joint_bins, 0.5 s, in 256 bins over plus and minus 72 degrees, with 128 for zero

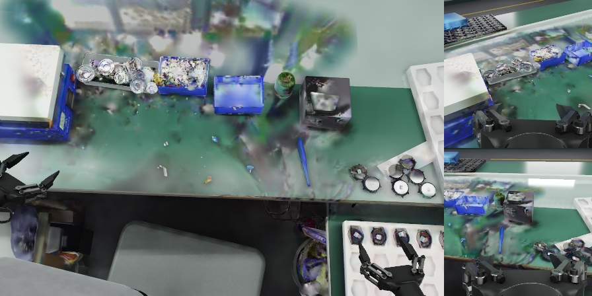R joints 84 -73 -86 116 4 -33 -78, 299 -454 226, 75 30 -59, 35 -94 -4, 89. L joints 117 -67 -72 -136 -24 33 32, 299 329 228, 78 -23 -59, -29 -96 -1, 89. Camera 132 -136 1184, 30 7 -95, 23 -97 0

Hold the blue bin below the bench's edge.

74 198 113 122 216 113 201 218 97 164 166 138 123 141 115 216
